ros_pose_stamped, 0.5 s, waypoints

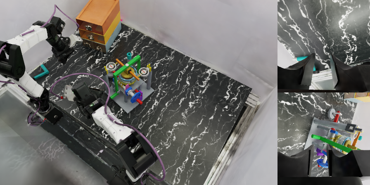R 170 57 187, 47 60 -65, 69 21 70, 30. L 247 386 120, 26 -9 -96, -36 -93 -1, 36. Camera -167 -423 1105, 42 31 -85, 60 -80 1
right_pose: {position: {x: 0.1697, y: 0.0571, z: 0.1867}, orientation: {x: 0.468, y: 0.777, z: 0.418, w: 0.050}}
right_gripper: {position: 0.0299}
left_pose: {position: {x: 0.2470, y: 0.3862, z: 0.1198}, orientation: {x: 0.974, y: -0.180, z: 0.138, w: 0.019}}
left_gripper: {position: 0.0357}

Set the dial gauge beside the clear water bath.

right_pose: {position: {x: 0.1699, y: 0.0567, z: 0.1865}, orientation: {x: 0.473, y: 0.774, z: 0.419, w: 0.051}}
right_gripper: {position: 0.0303}
left_pose: {position: {x: 0.1552, y: 0.4818, z: 0.0737}, orientation: {x: 0.991, y: -0.110, z: -0.077, w: -0.010}}
left_gripper: {position: 0.0363}
